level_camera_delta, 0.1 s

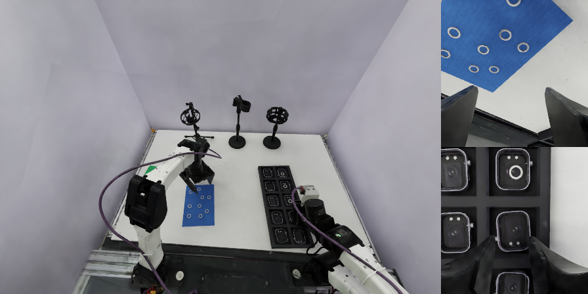R 311 760 285, 1 69 72, 100 -2 0, 33. L -105 727 404, -5 100 4, 77 1 63, 70. Camera 832, -2 75 66, 100 3 0

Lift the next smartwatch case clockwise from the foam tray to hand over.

R495511498499498503501 L500500500500500500499
